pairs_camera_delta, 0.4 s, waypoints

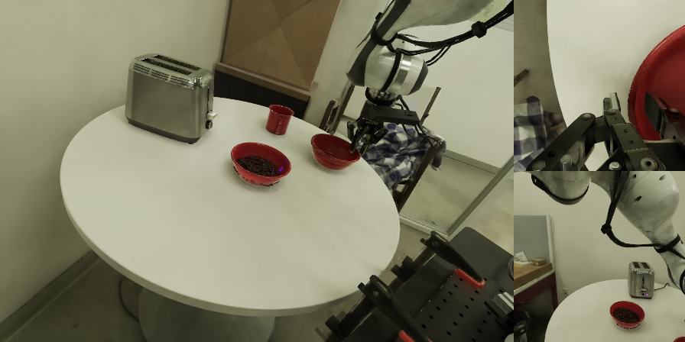R 329 -68 911, -18 81 55, -98 -10 -18, 31. Camera 433, 23 -80 -55

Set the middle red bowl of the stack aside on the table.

position x=+0 y=+0 z=-3 rotation rx=-0.1 ry=+0.3 rz=+0.0 grip=-4
